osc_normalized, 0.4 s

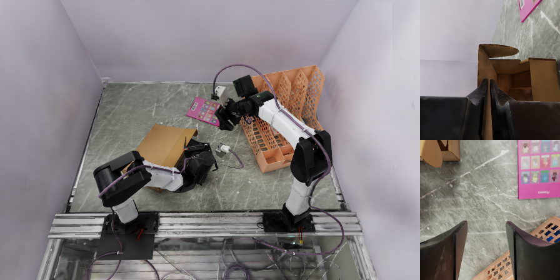R 378 -52 166, 27 60 -75, 91 -42 -1, 55. L 302 91 146, 99 4 -16, -14 -23 -96, 5. Camera -186 43 943, 52 -4 -85, -1 -100 4

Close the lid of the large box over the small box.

[0.000, 0.000, 0.000, 0.000, 0.000, 0.000, -0.22, -0.018, -0.040, -0.129, 0.107, -0.046, 0.003, 0.89]
